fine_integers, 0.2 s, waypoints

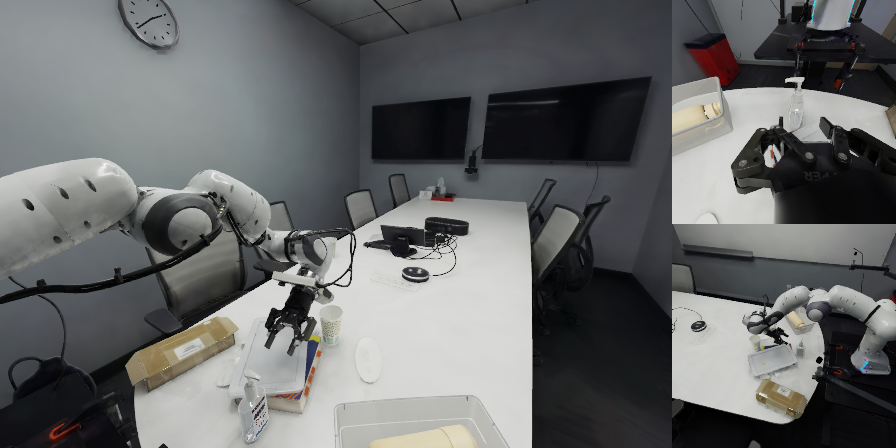R 505 -88 158, -83 -14 -53, -15 99 -3, 67. Camera 99 -537 662, 81 52 -28, 54 -84 -2
50452,-8802,15768,1396,-21317,1180,6682

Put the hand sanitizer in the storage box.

50671,-7837,15249,1780,-21167,934,6751
